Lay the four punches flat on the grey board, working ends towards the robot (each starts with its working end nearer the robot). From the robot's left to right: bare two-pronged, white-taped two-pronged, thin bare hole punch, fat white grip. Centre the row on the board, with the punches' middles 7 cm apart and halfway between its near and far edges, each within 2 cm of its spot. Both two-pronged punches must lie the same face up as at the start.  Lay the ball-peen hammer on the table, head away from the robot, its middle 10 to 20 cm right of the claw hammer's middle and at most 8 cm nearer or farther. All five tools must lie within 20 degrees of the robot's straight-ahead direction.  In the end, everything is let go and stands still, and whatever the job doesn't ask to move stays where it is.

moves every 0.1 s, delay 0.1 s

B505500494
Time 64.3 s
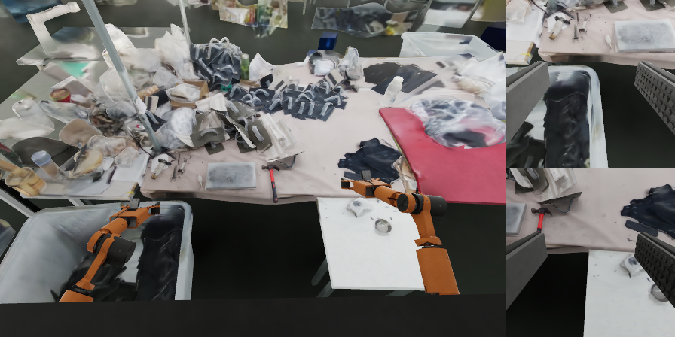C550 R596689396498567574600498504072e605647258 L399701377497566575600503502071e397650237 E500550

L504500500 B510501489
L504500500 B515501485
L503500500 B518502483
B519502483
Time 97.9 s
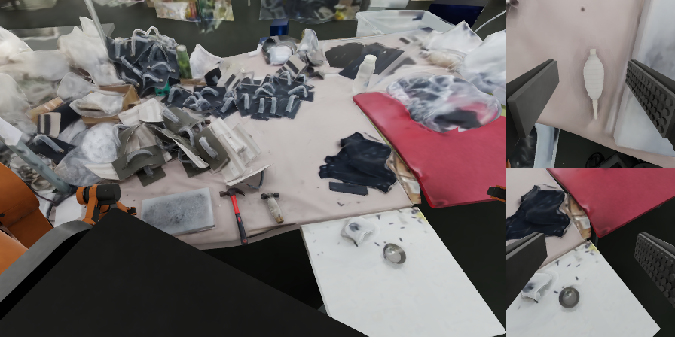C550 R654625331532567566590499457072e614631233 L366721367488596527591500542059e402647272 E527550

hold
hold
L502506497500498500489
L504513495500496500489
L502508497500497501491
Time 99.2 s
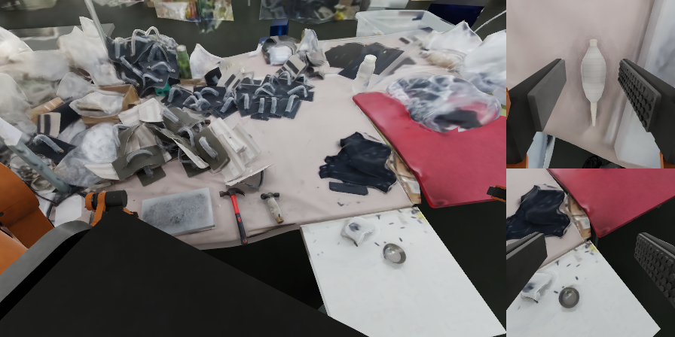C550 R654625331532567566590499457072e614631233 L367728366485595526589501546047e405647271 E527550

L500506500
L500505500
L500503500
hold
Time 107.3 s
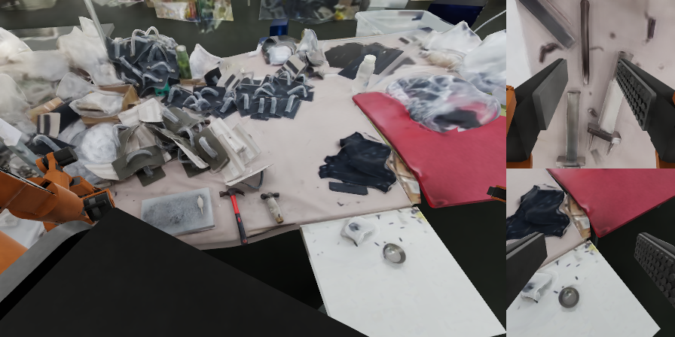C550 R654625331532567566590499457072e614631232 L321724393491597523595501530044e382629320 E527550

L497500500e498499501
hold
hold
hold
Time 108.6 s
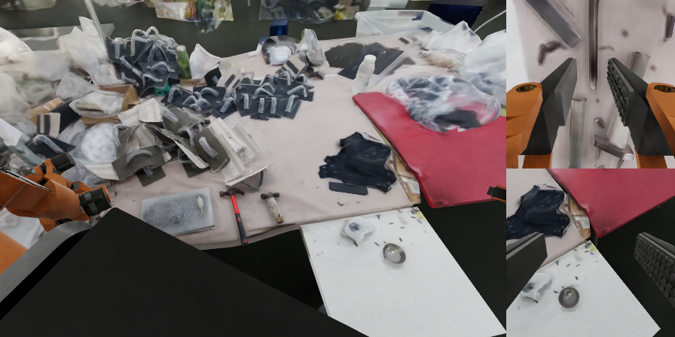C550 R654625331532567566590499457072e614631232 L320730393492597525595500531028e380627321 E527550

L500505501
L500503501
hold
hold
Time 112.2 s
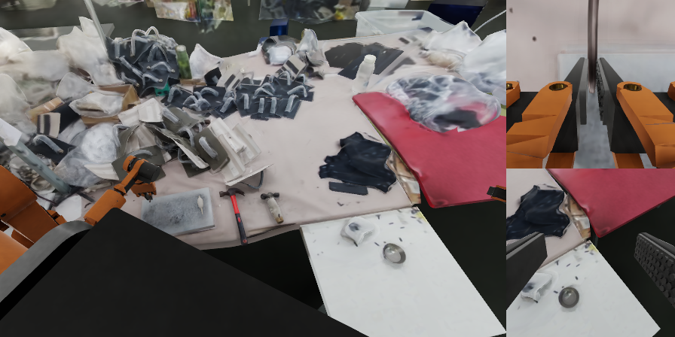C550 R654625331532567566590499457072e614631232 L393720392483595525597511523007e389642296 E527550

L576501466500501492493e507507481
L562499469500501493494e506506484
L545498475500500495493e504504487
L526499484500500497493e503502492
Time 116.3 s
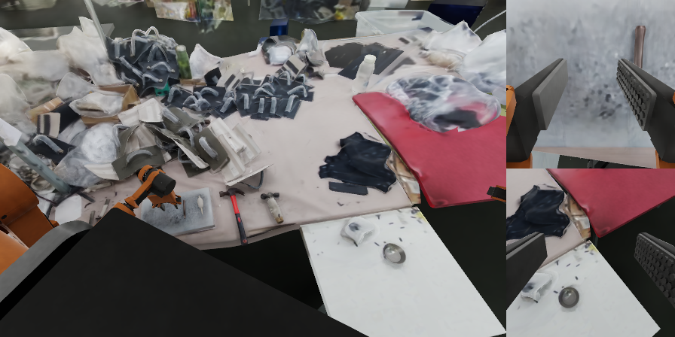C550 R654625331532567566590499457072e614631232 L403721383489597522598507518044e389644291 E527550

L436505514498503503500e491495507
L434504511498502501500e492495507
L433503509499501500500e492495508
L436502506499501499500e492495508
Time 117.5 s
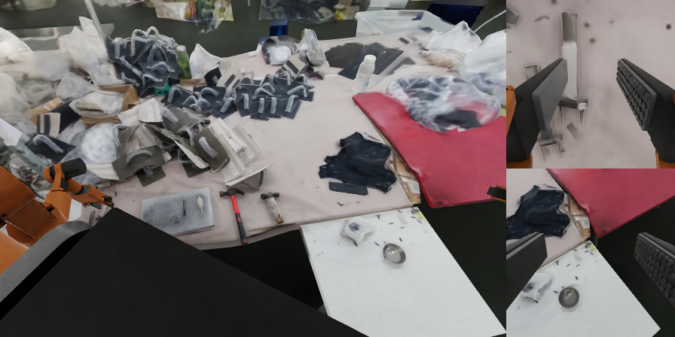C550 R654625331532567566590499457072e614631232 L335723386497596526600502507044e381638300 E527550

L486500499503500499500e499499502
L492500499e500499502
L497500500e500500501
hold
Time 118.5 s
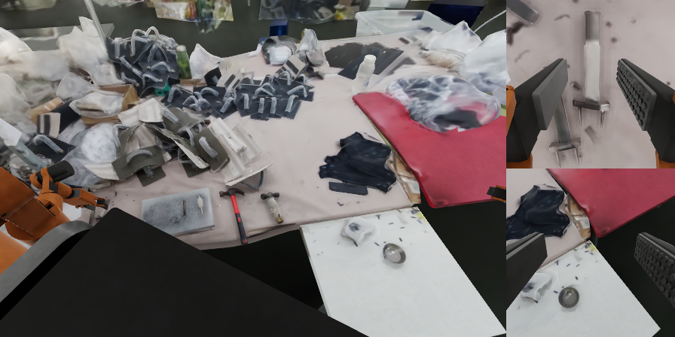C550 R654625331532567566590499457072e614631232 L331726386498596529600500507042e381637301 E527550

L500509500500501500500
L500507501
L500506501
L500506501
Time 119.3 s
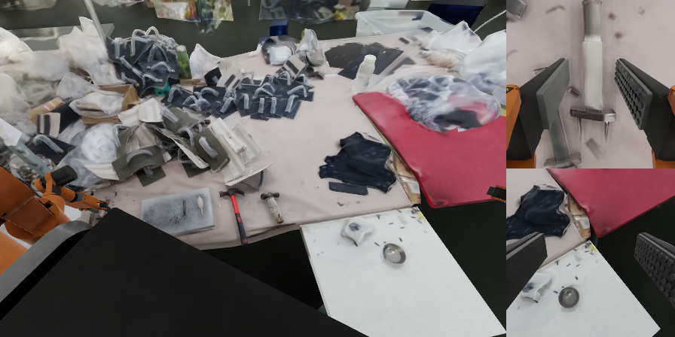C550 R654625331532567566590499457072e614631232 L331731386499596529600500505041e380637302 E527550

hold
hold
hold
L501500500500501500460
L500500500500501500460
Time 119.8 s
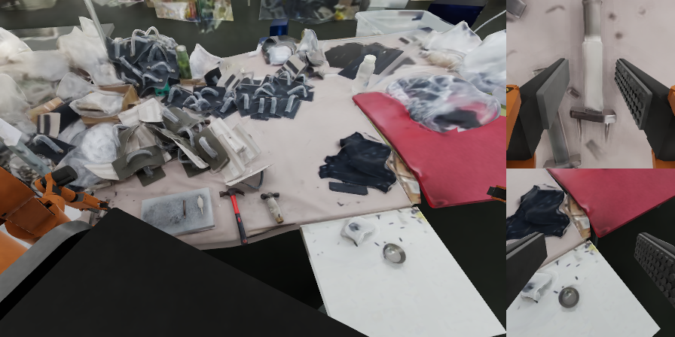C550 R654625331532567566590499457072e614631232 L331731386499596530600500505030e380636302 E527550

L500500500500500500470
L500500500500500500482
L500501499500500500482
L500501500500500500482
L501493500
L500485500
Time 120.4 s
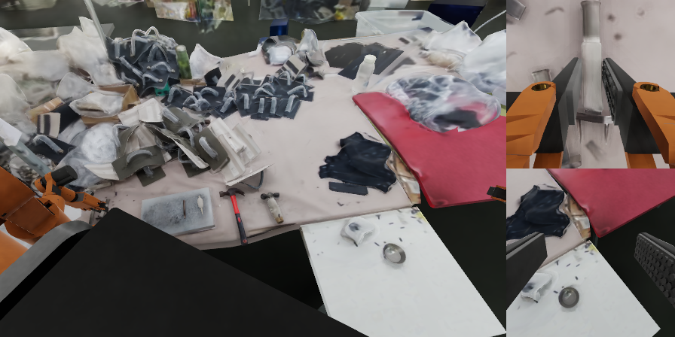C550 R654625331532567566590499457072e614631232 L332730386499596530600499504018e380636302 E527550

L500483500
L500483500
L500490500
L500498500
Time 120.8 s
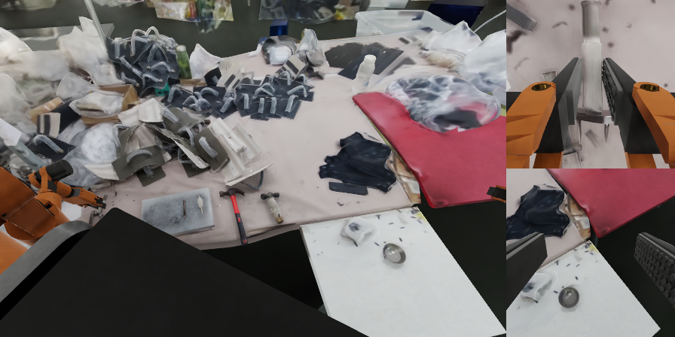C550 R654625331532567566590499457072e614631232 L332723387499595530600500504018e380637301 E527550

hold
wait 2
L501500500e500501499
L505500500499499501490e501501498
L511500500497499502490e502503495
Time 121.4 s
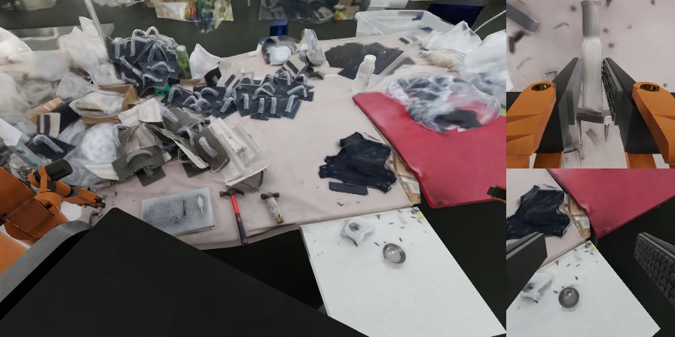C550 R654625331532567566590499457072e614631232 L331722387498595530600501505018e380637300 E527550

L517499501497499503490e502503493
L524499501497499504490e503505490
L532499501497498504490e504506489
L539499501497498504490e505506489
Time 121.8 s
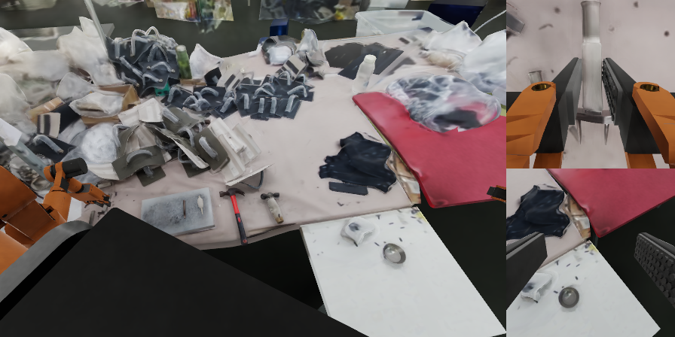C550 R654625331532567566590499457072e614631232 L341722388492596525599506509018e381639297 E527550

L546499500498498503490e505506488
L552499499499498502490e505506486
L558499497500498502490e506507485
L562498495502497501490e507507484
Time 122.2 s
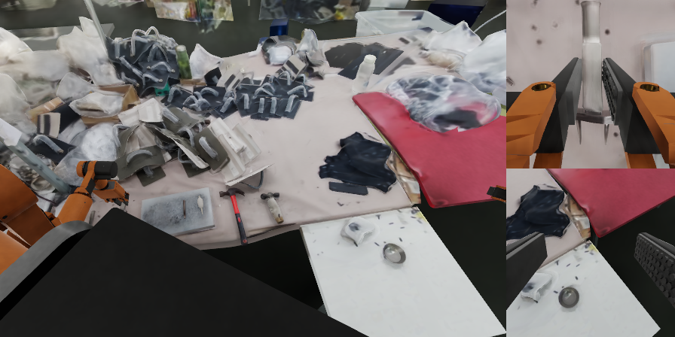C550 R654625331532567566590499457072e614631232 L363721388488596523599509513018e383641292 E527550

L564497492503497499490e507507484
L562496489503497497490e507506486
L557496488502496496490e507505488
L552495488502497496490e506504490
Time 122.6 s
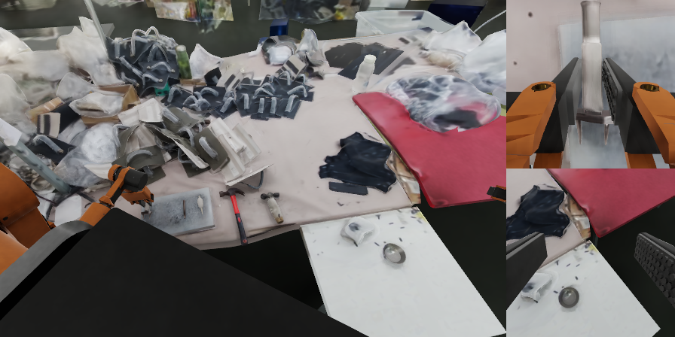C550 R654625331532567566590499457072e614631232 L389719385490596527598505520018e386643286 E527550

L544494490502498497490e505503491
L532496491502498497490e503503492
L519498494e502502495
L507499497e501501498
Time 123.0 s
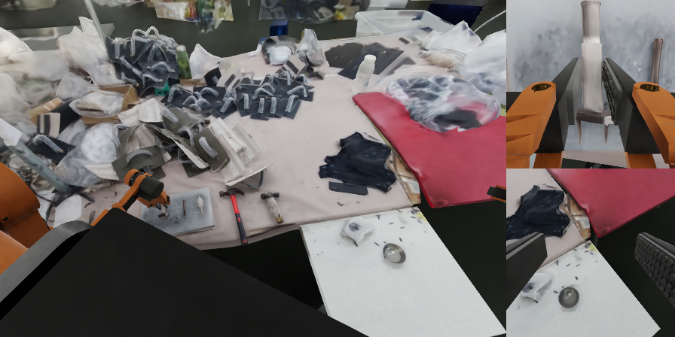C550 R654625331532567566590499457072e614631232 L403717381493595529597500523018e388644283 E527550

L502500499
hold
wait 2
L501506500
L501511500
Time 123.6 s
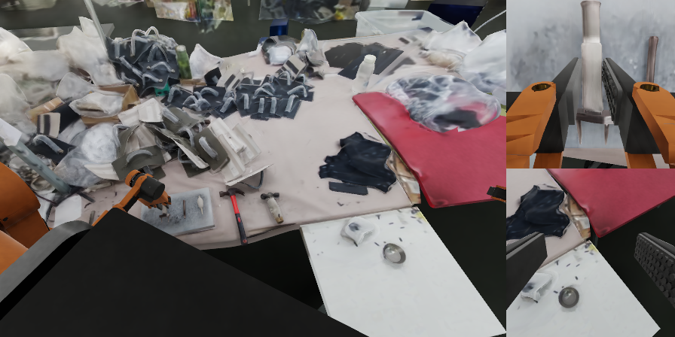C550 R654625331532567566590499457072e614631232 L403718381493595529597500523018e388645283 E527550

L501511500
L501509500
L501507500
L501506500
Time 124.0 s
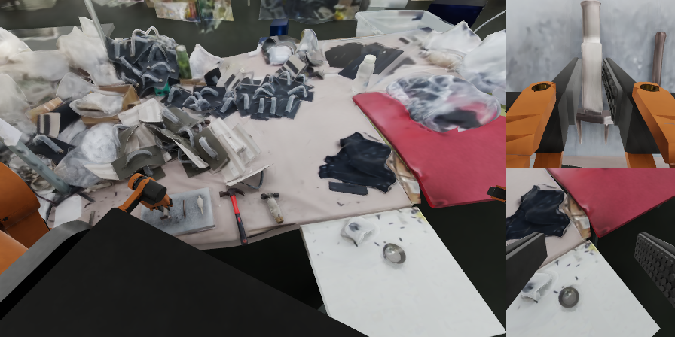C550 R654625331532567566590499457072e614631232 L404722381493595529597500523018e389645283 E527550

L500506500
L500506500
L501506501
L501504500
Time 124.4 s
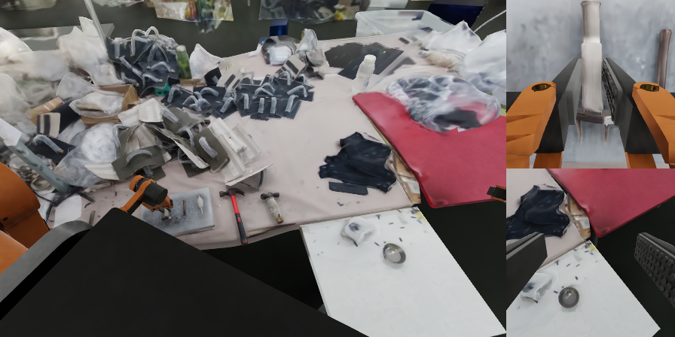C550 R654625331532567566590499457072e614631232 L404724381493595529597501523018e389645282 E527550

hold
hold
hold
hold
L500500500500500500529
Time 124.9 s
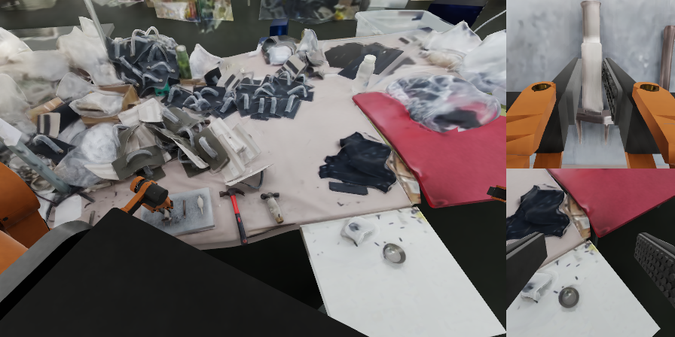C550 R654625331532567566590499457072e614631232 L404725381493596529597501523018e389645282 E527550

L500500500500500500529
L500500500500500500526
L500500500500500500509
L500488500
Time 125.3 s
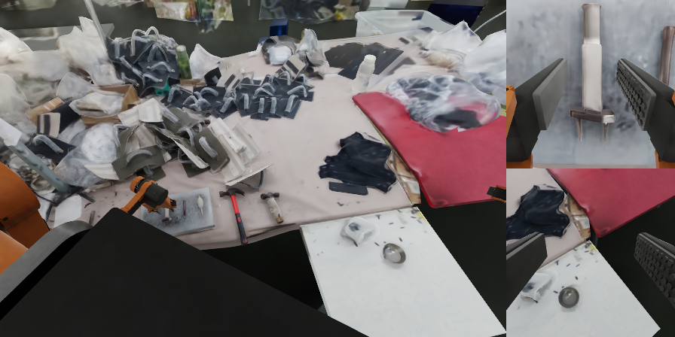C550 R654625331532567566590499457072e614631232 L404725381493595529597501523044e389645282 E527550

L500475500
L500471501
L500471500
L500484500
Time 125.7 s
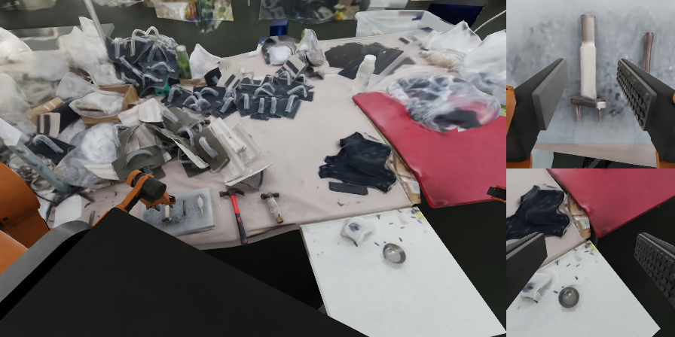C550 R654625331532567566590499457072e614631232 L405714380493596529597500523044e389645283 E527550

L499497500
hold
hold
L495503500e499500501
L478509500498501501500e494498501
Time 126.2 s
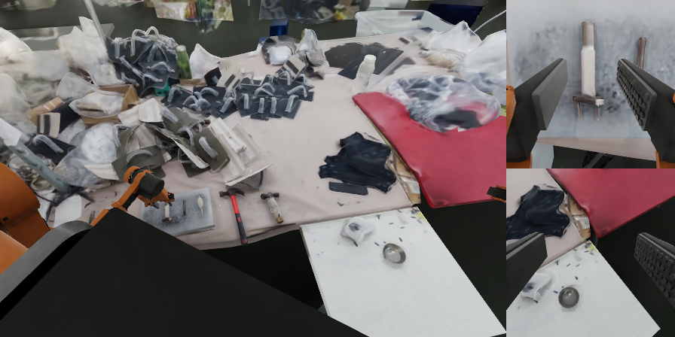C550 R654625331533567566590499457072e614631232 L404713381493595529597500523044e387644284 E527550

L455516498495501503500e488496502
L437521496494501503500e484494502
L422521495495501502500e479492501
L415518493496500501500e477491501
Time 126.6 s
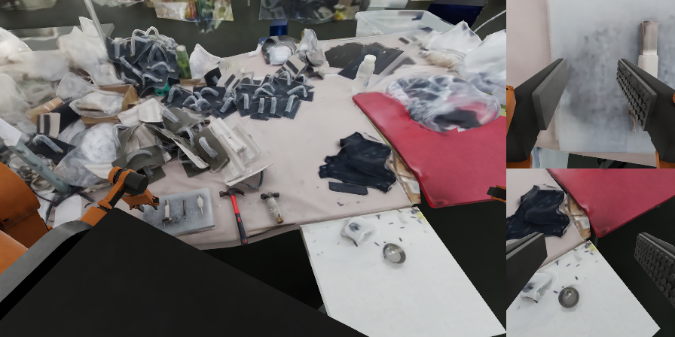C550 R654625330533567566590499457072e614631232 L379721379490597522598505520044e381642284 E527550

L410514491497499499500e477489502
L412508490e477489502
L417502491502497498500e479489502
L426499491504496497500e481490501
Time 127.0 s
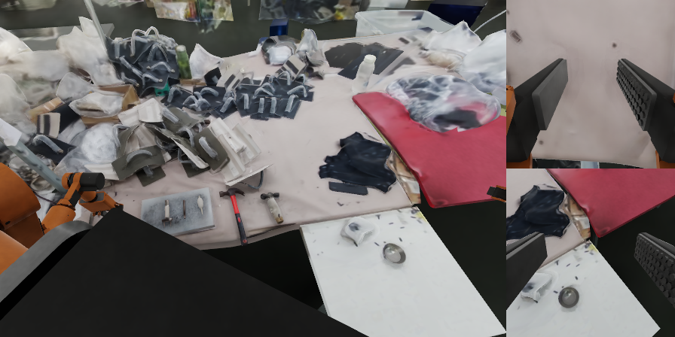C550 R654625331533567566590499457072e614631232 L342725374492598520598504520044e373638284 E527550

L440496493505497498500e485491501
L456495496504497499500e489493501
L475496498503498499500e493496501
L491498499e498499500
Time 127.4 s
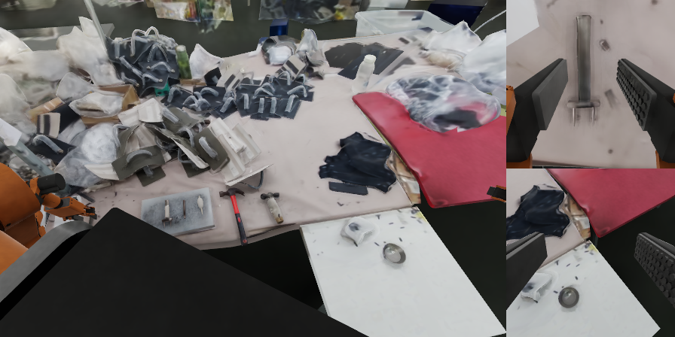C550 R654625331533567566590499457072e614631232 L323723372493597525597500524044e368635285 E527550

hold
hold
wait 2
L500506500500500500495
L500511500500499500495
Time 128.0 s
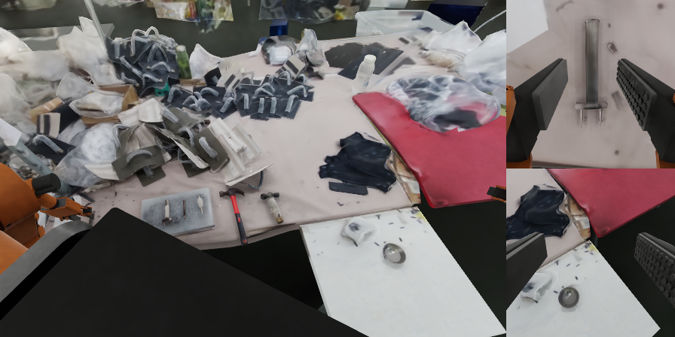C550 R654625331533567566590499457072e614631232 L322724372493596526597500524044e367635285 E527550

L500512499499499500495
L501509500
L501507500
L500506500
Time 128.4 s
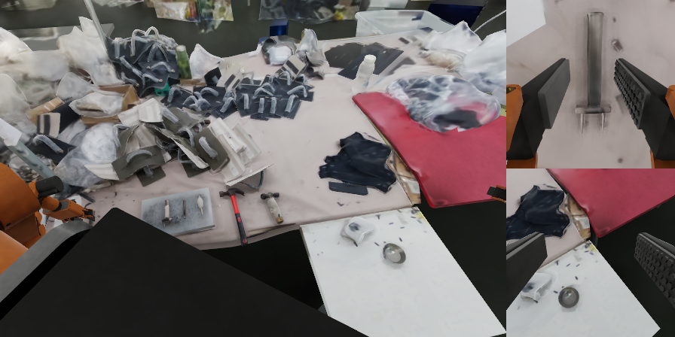C550 R654625331533567566590499457072e614631232 L322728372493597525597500525040e368635286 E527550

L500506500
L500506500
L500506500
L501504500
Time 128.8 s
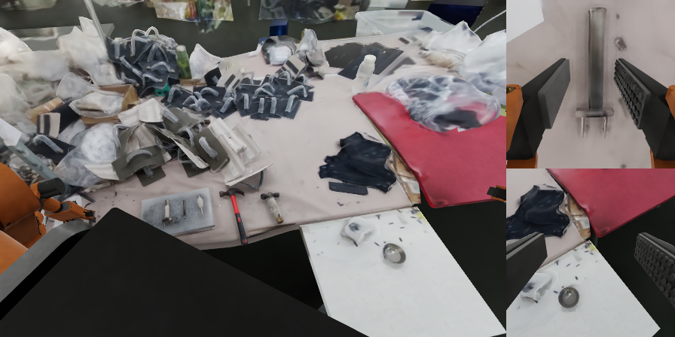C550 R654625331533567566590499457072e614631232 L321730372493597525597501525040e368635287 E527550

hold
hold
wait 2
L500500500500500500460
L500500500500500500460
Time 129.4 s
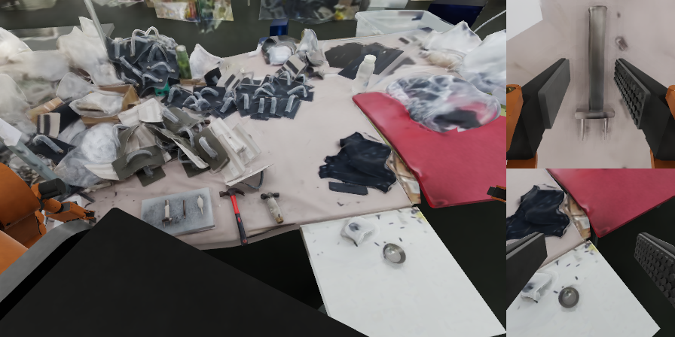C550 R654625330533567566590499457072e614631232 L321730372493597525597501525028e368635287 E527550

L500500500500500500472
L500500500500500500485
L500500500500500500486
L500501500500500500486
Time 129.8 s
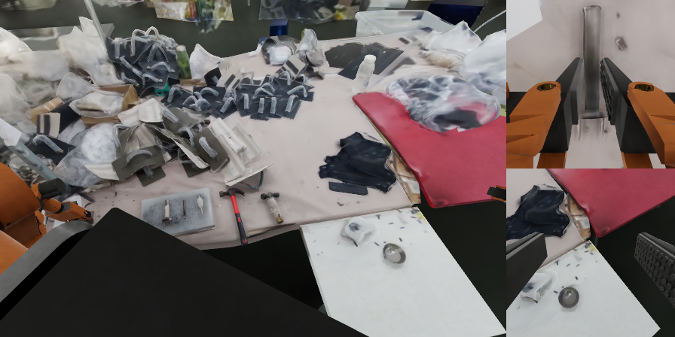C550 R654625330533567566590499457072e614631232 L321730372493597525597501525015e368635286 E527550

L500493500
L500485500
L500482501
L499483500
L499490500
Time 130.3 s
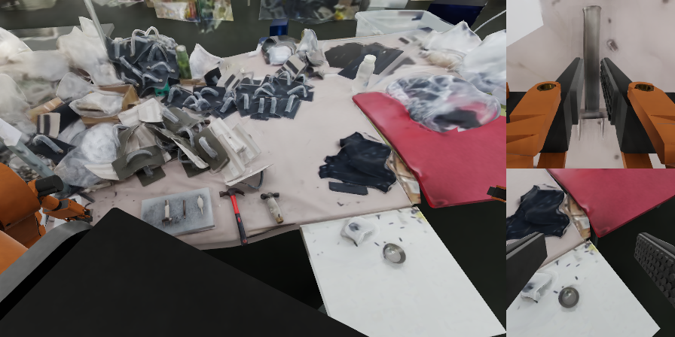C550 R654625330533567566590499457072e614631232 L323724372494597525597500525015e368635285 E527550

L500497500
hold
hold
hold
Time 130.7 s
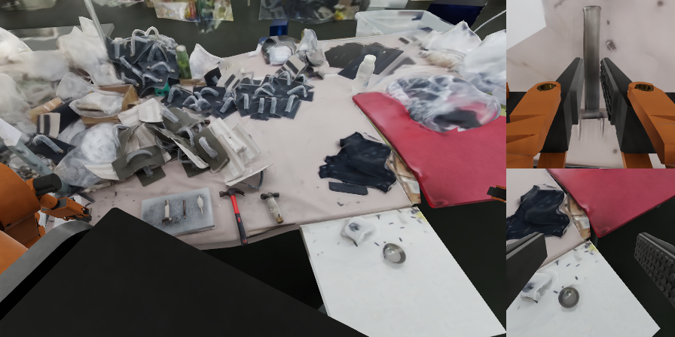C550 R654625330533567566590499457072e614631232 L323724372494597525597500525015e368635285 E527550

L504501501e501501499
L516502502499501500490e503503498
L532503504497502501490e507505497
L548503506496502502490e510507496
L561501507497502502490e512508495
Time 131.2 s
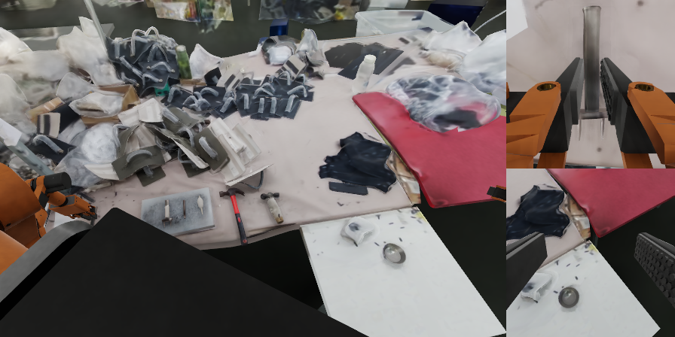C550 R654625331533567566590499457072e614631232 L334723374492597522597503524015e370636284 E527550

L570499507499502501490e514509493
L574496506e515509494
L577493505501502500490e516509494
L571490503503501499490e515508495
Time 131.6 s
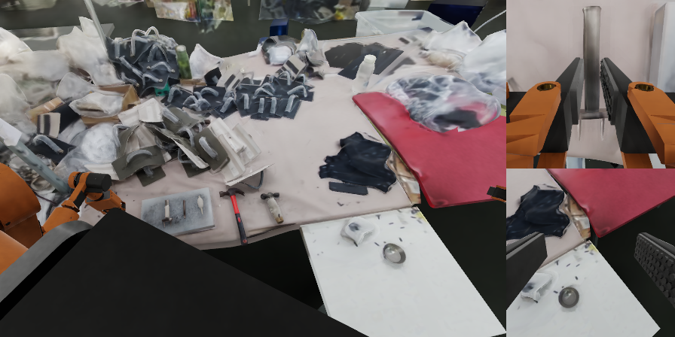C550 R654625330533567566590499457072e614631232 L365721377491597522597504523015e375640282 E527550

L564489502503500498490e513507495
L549490500502500498490e510505497
L530494499e507503498
L511498500e503502498
